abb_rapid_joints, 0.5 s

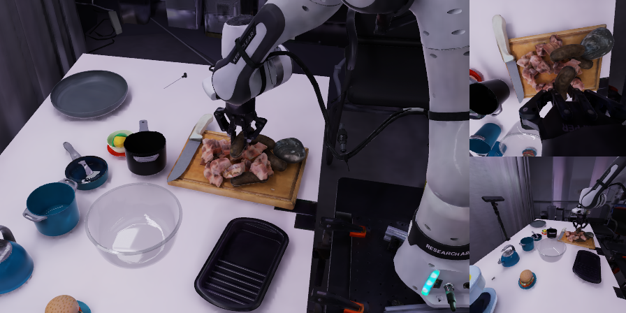R joints -22 22 -10 -130 10 152 -118, 451 -293 121, 1 0 -100, -98 20 -1, 31. Camera 260 712 970, 15 -74 -66, -98 -20 0
MoveAbsJ [-21.9,22.0,-10.3,-129.7,9.8,151.9,-118.3], vmax, fine, tool0;
g_MoveTo 31.4;

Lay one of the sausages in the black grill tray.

MoveAbsJ [-15.7,8.1,-11.4,-140.9,3.6,149.0,-107.5], vmax, fine, tool0;
g_MoveTo 0.0;
